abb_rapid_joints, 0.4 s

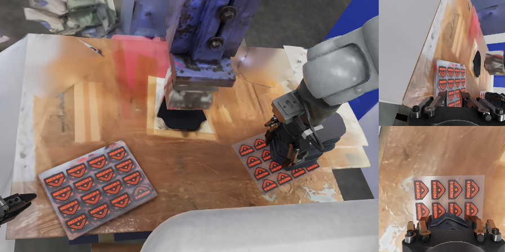R joints 73 70 -138 120 57 -22 -26, 360 -237 29, 5 -15 -99, 94 35 0, 61. L joints 153 -27 -79 -119 -117 31 22, 263 260 71, 52 -71 -46, 20 -43 88, 23. Camera -6 192 714, 52 -29 -81, -16 -96 24
T_ROB_R: MoveAbsJ [73.1,70.4,-137.6,120.5,57.1,-22.3,-25.7], vmax, fine, tool0;
T_ROB_R: g_MoveTo 61.0;
T_ROB_L: MoveAbsJ [153.2,-26.9,-79.0,-119.2,-117.3,30.7,22.3], vmax, fine, tool0;
T_ROB_L: g_MoveTo 23.3;

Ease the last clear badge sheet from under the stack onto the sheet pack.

T_ROB_R: MoveAbsJ [73.2,70.4,-137.9,120.3,57.1,-22.0,-25.6], vmax, fine, tool0;
T_ROB_R: g_MoveTo 59.9;
T_ROB_L: MoveAbsJ [153.6,-28.0,-80.5,-119.8,-117.7,32.0,22.0], vmax, fine, tool0;
T_ROB_L: g_MoveTo 23.7;
